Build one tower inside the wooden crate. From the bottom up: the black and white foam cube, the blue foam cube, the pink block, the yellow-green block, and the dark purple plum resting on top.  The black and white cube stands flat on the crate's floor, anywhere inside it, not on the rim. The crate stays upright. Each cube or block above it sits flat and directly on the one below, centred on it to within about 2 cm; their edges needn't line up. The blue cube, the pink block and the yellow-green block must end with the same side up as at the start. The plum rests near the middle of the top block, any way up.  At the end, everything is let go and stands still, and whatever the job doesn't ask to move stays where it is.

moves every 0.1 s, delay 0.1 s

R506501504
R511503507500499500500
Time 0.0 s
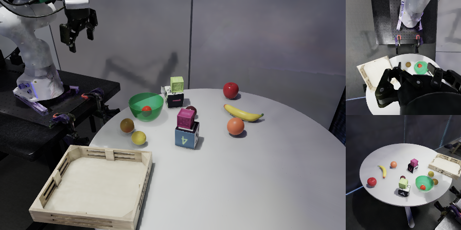C534 R424589479488597521545486588088e338498534

R528507518499496499500
R543511528498495498500
R560516538496492497500
R570520545495490497500
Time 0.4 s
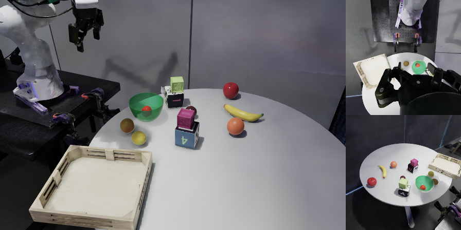C534 R433591485489598519539487591088e341497533

R575522548495487497500
R577522548495486497500
R580520546495485496500
R582519545495485495500
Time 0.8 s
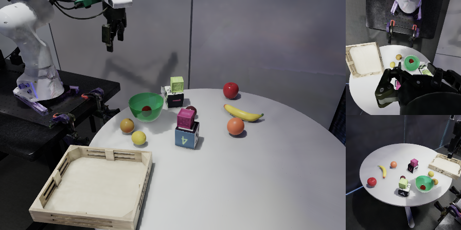C534 R454598500490599510523492597088e351495530

R583520545496485495500
R583522546496485495500
R582526545497486495500
R581530543496487495500
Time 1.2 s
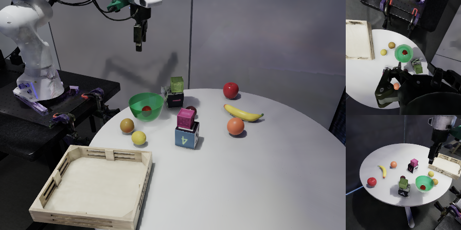C534 R473604513495600505507495600088e365495528

R578539540496489496500
R576547537496490497500
R563554529497493498500
R553558522498496498500
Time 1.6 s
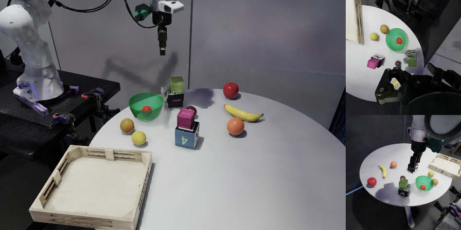C534 R495617528499600501493499600088e386499526

R537548512
R525536505
R517518501
R513504499
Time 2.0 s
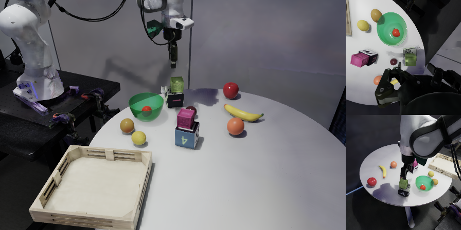C534 R501632531499600501491498600088e399504525

R511497499
R509494499
R508495499
R507496499
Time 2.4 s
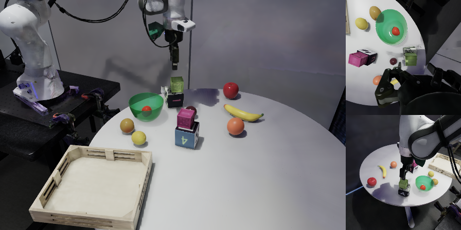C534 R502632531499600501491499600088e401505525

R505497499
R503499500
hold
hold
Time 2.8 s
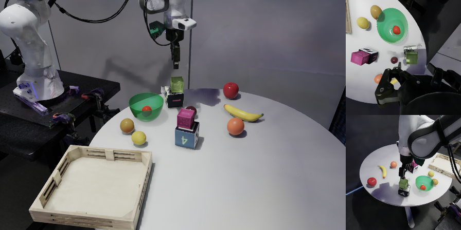C534 R504631531500600500492500600088e401505525

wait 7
R504505500
R507510501
R509524502500498500500
R510536504500496500500
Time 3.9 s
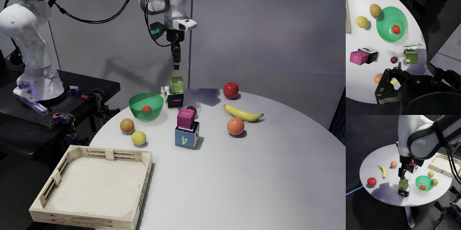C534 R505632531501600500492500600088e402506525

R509547504500496501500
R508553504500496501500
R506549502500497501500
R505543500
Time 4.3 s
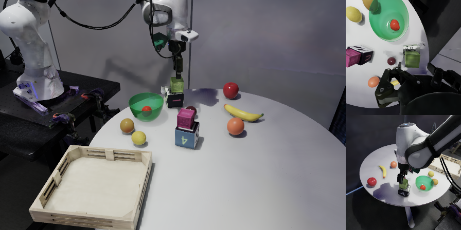C534 R506645533500600500488500599088e410511524

R504530498
R504520497
R500509496
R496503496
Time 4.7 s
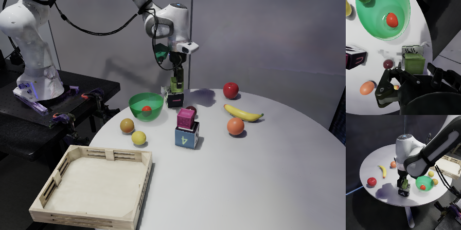C534 R507656533499600501487499599088e416516524

R496499496499500499460
R496498496499500499460
R495498496499500499460
R494499496499500500460
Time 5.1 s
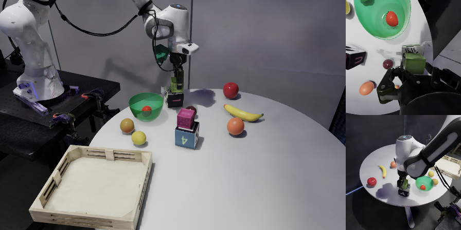C534 R507656533500600501487499599067e416517524

R494499496499500500460
R494499497499500500460
R494498498500500500460
R494498498500500500460
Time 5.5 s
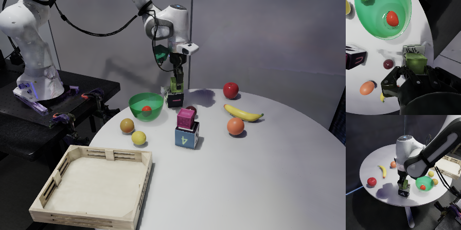C534 R507657533500600500487500599048e416517524

R495498498500500500460
R496498499500500500460
R498498500
hold
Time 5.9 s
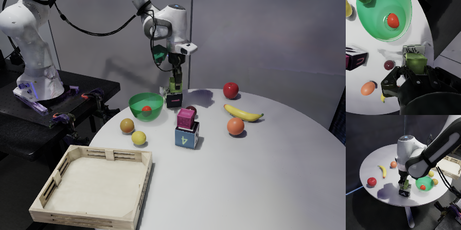C534 R506656532500600500487500599048e415516524

hold
R502499501
R502499501
R502499501
R502499501
R502499501
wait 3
R501493501
R501486501
R492471493
R482457486500498501490
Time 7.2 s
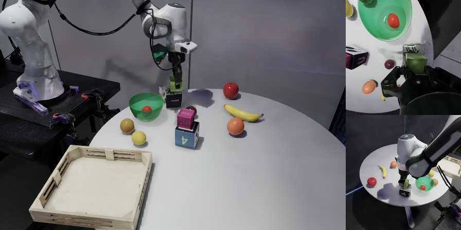C534 R507654532502600500487501599048e412513524

R464453468501496502490
R450453453501493503490
R439463440501491503490
R434474435501489502490
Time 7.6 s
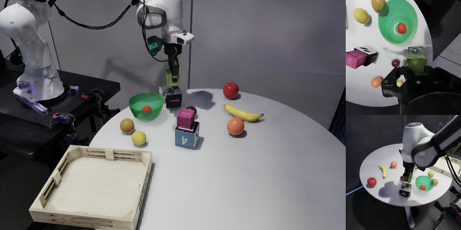C534 R501642523502600499483501599048e404507523

R431485434501487502490
R430491435501485501490
R432496435501484501490
R434499436501484500490
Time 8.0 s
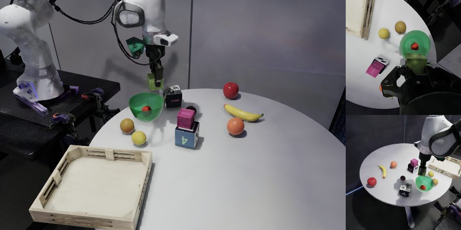C534 R482637501499600499471501596048e390501520

R436503436501485499490
R438507436501485498490
R442515437501486498490
R446522437501488499490
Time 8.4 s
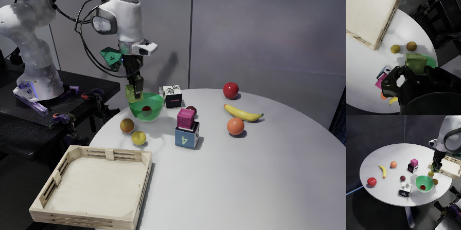C534 R461639477499600500455500589048e382498517

R457536446501490499490
R468548454501493499490
R483566470501495499490
R493579483501497500490
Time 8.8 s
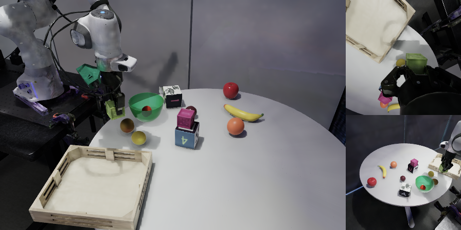C534 R448649463501600500449501586048e385500511

R500578492
R504572496
R508555496
R510540493
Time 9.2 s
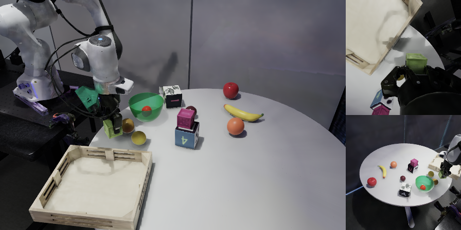C534 R445668463500600500448500585048e397507502

R506527495
R502519497
R501513498
R502509498
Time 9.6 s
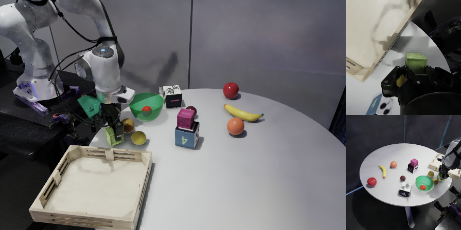C534 R445674462499600500448500585048e402512498

R503507498
R503506498
R503506498
R503505498
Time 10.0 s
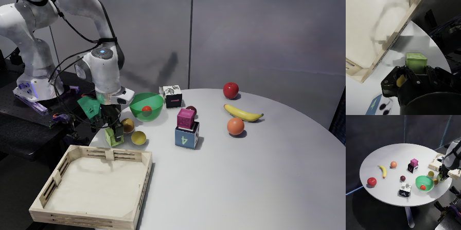C534 R445675462500600500447500585048e403512498

R503503498
R502502498
hold
hold
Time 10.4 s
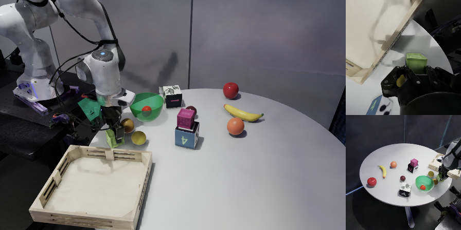C534 R446676462500600501447500585048e403514496

hold
hold
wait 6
R499499501500500500530
R499499501500500500530
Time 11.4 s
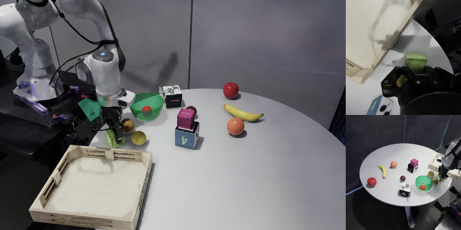C534 R446676462500600500447500585048e404514496

R499499501500500500530
R499499501500500500522
R497492503500500500524
R494485505500500500516
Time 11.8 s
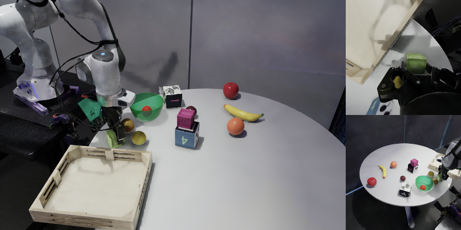C534 R446676462500600500447500585080e403513497

R495464508500500500508
R497445510
R507429520500501501500
R516420530500503501500
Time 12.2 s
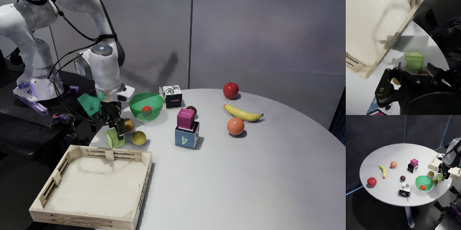C534 R448667462501600501447500585088e397508502

R528428546500506501500
R535440557499508502500
R540460567499511502500
R543476571499513503500
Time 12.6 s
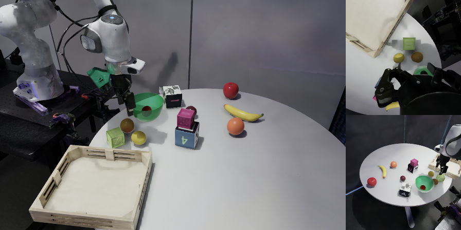C534 R460647477502600501452500588088e388500514

R547491572499514503500
R550500569499515503500
R553507567499516503500
R555513565499517503500
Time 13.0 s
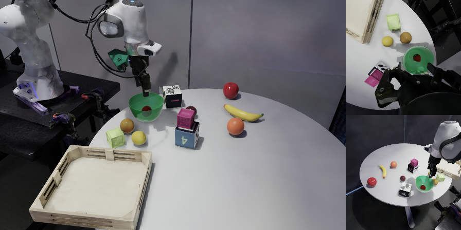C534 R473644498503600501462500592088e388500519

R557518564499516504500
R558521564499515504500
R555524558499513504500
R551526552498511503500
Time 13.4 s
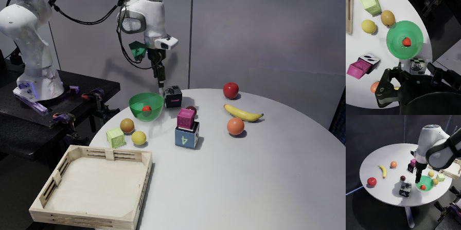C534 R490646522503600502477499597088e399505523

R539526535498508503500
R528525521498506503500
R516519507497504503500
R509513499497503503500
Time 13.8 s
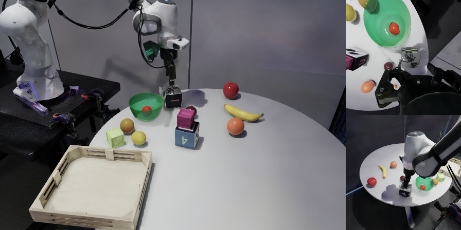C534 R499652533502600503481498598088e408510526

R505507496497502503500
R503504496497502502500
R502503496497502502500
R501503496497502502500
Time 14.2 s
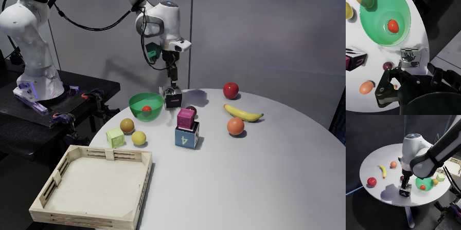C534 R500653533502600503482498598088e410512526

R501503496497501502500
R502503497
R501503499
hold
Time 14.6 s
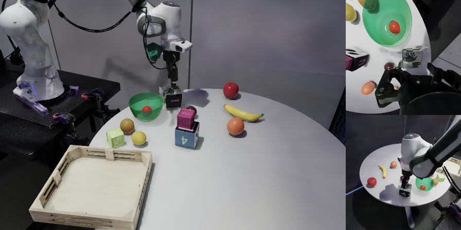C534 R501654532500600500483500599088e411512526

hold
hold
hold
hold
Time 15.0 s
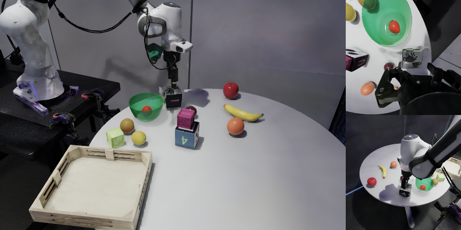C534 R501655532500600500483500599088e412513526

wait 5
R503504501
R506509501
R506522502
R506536502
R506543502
R507545502
R507536501
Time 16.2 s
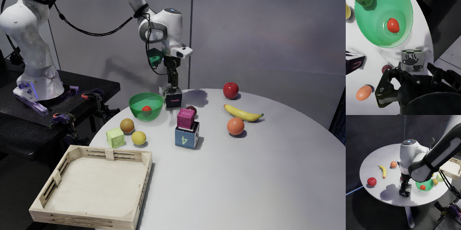C534 R500664532498600500483500599088e416517526

R508527501
R505516501
R502508501
R501504501501500498460
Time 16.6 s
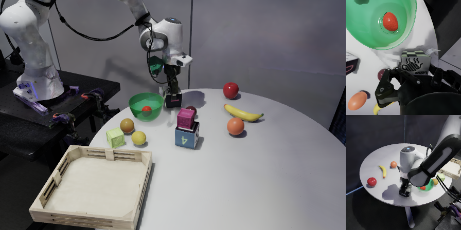C534 R500670532498600500483500598088e420521526

R502502501501500498460
R501502501501500498460
R501502501501500498460
R501503501501500498460
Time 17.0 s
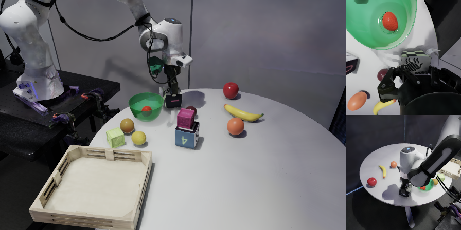C534 R500670532498600500483500598071e421521526

R501503501501500498460
R500503500500500498460
R499503500
R498503500
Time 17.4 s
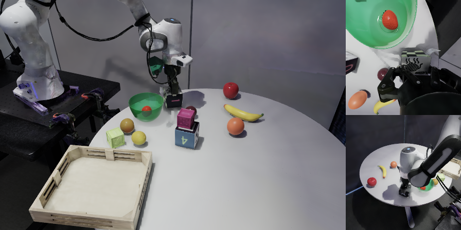C534 R501670532500600500483500598071e421521526

R498503500
R498502500
R498502500
R498502500
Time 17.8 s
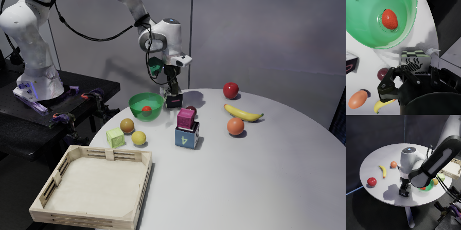C534 R501670532501600500483500598071e420521526

R498502500
R498502500
R498495500
R498488500
R496467500
R493447500
R493421498
R493400498
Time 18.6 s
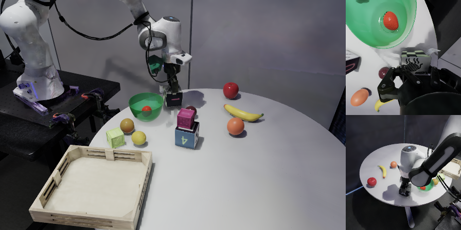C534 R501664532501600499482501598071e416517526

R491393490501502501490
R487394482502502501490
R477410466502504501490
R470425454503505500490
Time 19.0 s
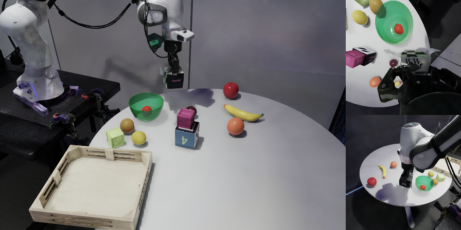C534 R501636527500600497486503599071e402506525

R462447440503507500490
R457462431503509500490
R455477427503511500490
R455487427503513500490
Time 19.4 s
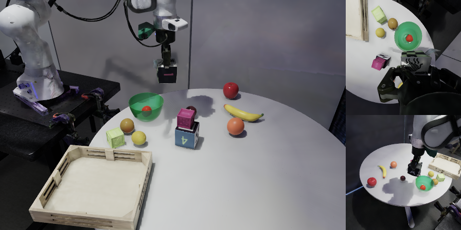C534 R491626505500600497497503600071e390500522

R457495428504514500490
R460499429504515499490
R463502429503515498490
R466503429503516497490
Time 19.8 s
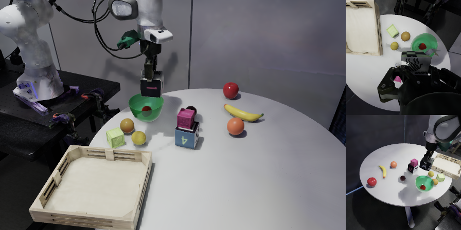C534 R478628479497600498514503599071e386499518

R468504428502516496490
R470505427502516496490
R471507426502516497490
R473509424502515497490
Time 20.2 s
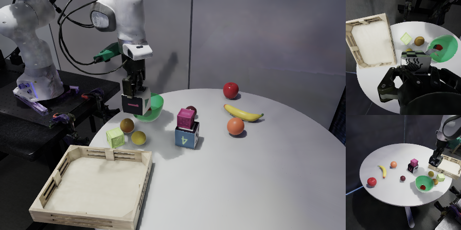C534 R465631456498600498533503595071e385500512

R475511423502514497490
R478512420502514497490
R481517417502512497490
R484521415501511497490
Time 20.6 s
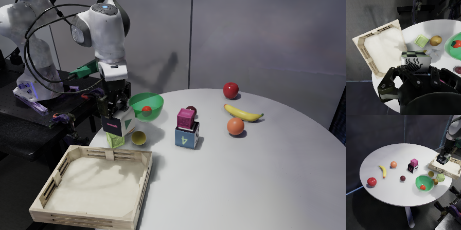C534 R454636436498600499546502589071e388502506

R488530417501509497490
R491538421501507498490
R499547441501504498490
R506554459
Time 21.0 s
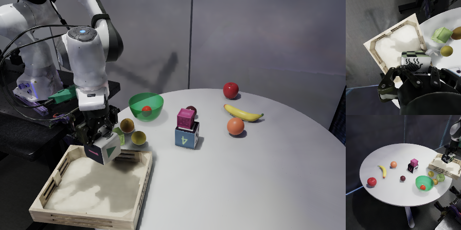C534 R444648412498600499557502582071e396511494

R513553477501499497490
R517548487501498497490
R518534491501498496490
R517522491500499496490
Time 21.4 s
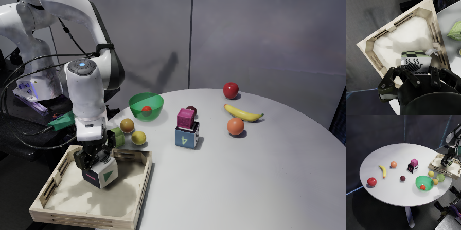C534 R443665408496600500558502582071e403520485

R514510494500499495490
R510503497500499495490
R510499498501499495490
R509498498501499496490
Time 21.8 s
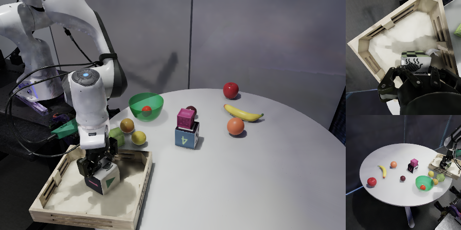C534 R444669408497600499558503582071e405523483

R509498499501499496490
R509498499501499496490
R509498499501499496490
R509498499501499496490
R508498499501499497490
